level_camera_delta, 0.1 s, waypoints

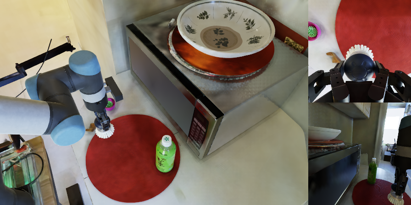R -189 706 461, 0 100 -1, 47 0 -88, 56. Camera 850, 0 79 61, 100 0 0

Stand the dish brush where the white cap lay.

R559502383500488500460
